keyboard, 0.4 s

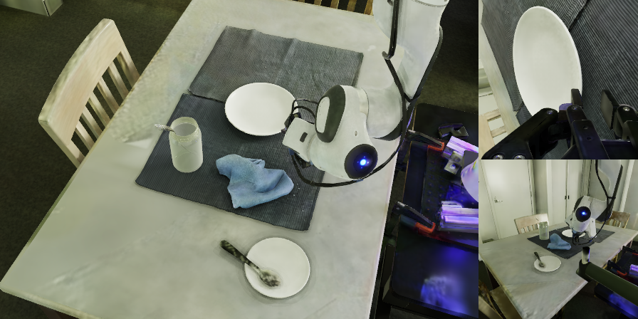R 123 923 810, -30 62 73, 26 79 -56, 26. Camera 977, 0 78 62, 100 0 0

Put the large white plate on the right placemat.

> f1
